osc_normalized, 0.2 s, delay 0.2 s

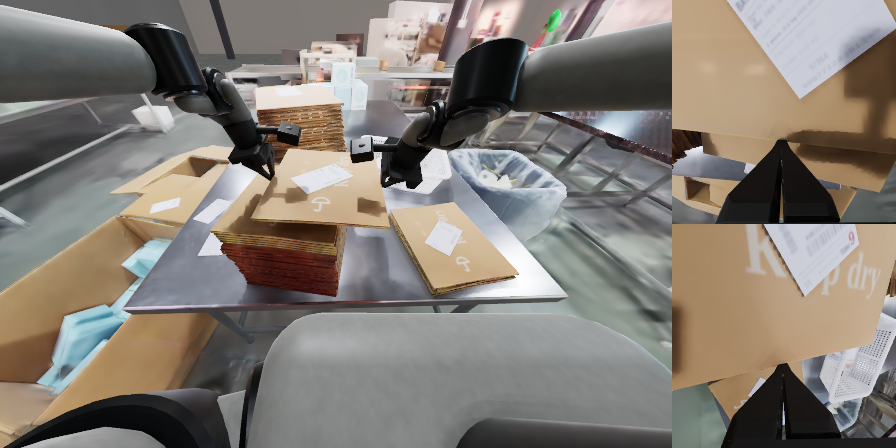R 442 -56 241, 36 20 -91, 93 -4 35, 0. L 462 220 250, 11 -20 -97, -99 1 -12, 0. Base. Camera 63 61 499, 69 0 -72, 0 -100 0

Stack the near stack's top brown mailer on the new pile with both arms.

[0.034, -0.298, 0.028, -0.007, -0.017, 0.064, 1.00, -0.005, -0.297, -0.001, -0.003, -0.002, 0.056, 1.00, 0.000, 0.000, 0.000]
